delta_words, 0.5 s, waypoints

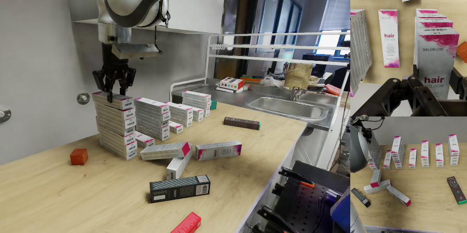R -188 161 592, -10 99 10, -63 1 -77, 45. Camera 365, 1 35 94, 100 -2 0

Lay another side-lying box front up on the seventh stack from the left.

R right 1 down 3 near 3 tipleft 1 open 20
